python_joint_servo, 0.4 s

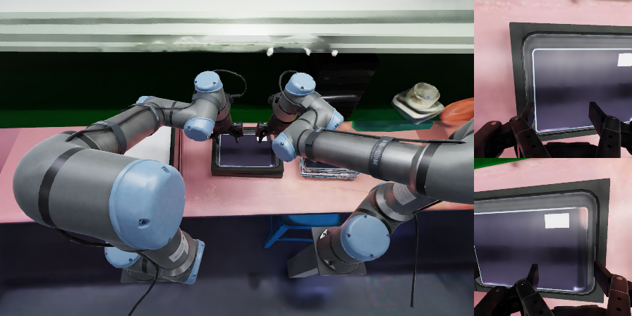R joints -48 -89 -128 -45 97 43, 391 -111 119, 1 18 -98, -3 -98 -18, 71. L joints -104 -93 -122 -53 81 -13, 396 51 120, -1 -17 -99, -3 -99 17, 71. Camera -135 44 943, 48 -3 -87, -3 -100 2
right.servo_j([-0.845, -1.561, -2.236, -0.786, 1.699, 0.757])
right.gripper.move(0.071)
left.servo_j([-1.811, -1.625, -2.132, -0.918, 1.410, -0.222])
left.gripper.move(0.071)

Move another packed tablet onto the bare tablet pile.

right.servo_j([-0.842, -1.595, -2.261, -0.727, 1.698, 0.759])
right.gripper.move(0.070)
left.servo_j([-1.809, -1.654, -2.158, -0.863, 1.410, -0.220])
left.gripper.move(0.070)
